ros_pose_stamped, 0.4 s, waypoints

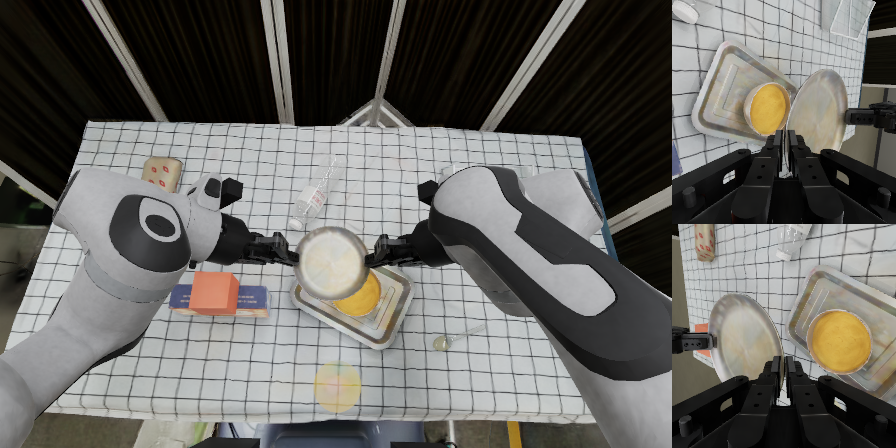R 419 -67 226, -2 63 -78, 2 -78 -63, 5. L 417 87 225, 2 -71 -70, 2 -70 71, 5. Camera 226 23 843, 39 -3 -92, 3 -100 4
right_pose: {position: {x: 0.4191, y: -0.0666, z: 0.2260}, orientation: {x: -0.942, y: -0.013, z: 0.006, w: 0.335}}
right_gripper: {position: 0.0054}
left_pose: {position: {x: 0.4168, y: 0.0869, z: 0.2246}, orientation: {x: 0.923, y: 0.011, z: 0.006, w: 0.385}}
left_gripper: {position: 0.0051}

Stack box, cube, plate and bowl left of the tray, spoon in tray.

right_pose: {position: {x: 0.4188, y: -0.0669, z: 0.2260}, orientation: {x: -0.942, y: -0.013, z: 0.007, w: 0.335}}
right_gripper: {position: 0.0026}
left_pose: {position: {x: 0.4163, y: 0.0866, z: 0.2247}, orientation: {x: 0.923, y: 0.008, z: 0.006, w: 0.386}}
left_gripper: {position: 0.0000}
